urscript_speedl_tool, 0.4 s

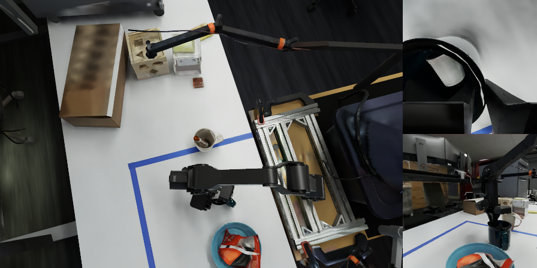R 21 989 74, 8 100 -3, -93 8 35, 8. Camera 1078, 0 96 26, 100 0 0

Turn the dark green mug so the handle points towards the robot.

speedl(in_tool([0.035, -0.001, 0.001, 0.00, -0.05, -0.70]), a=5)
rq_move(255)
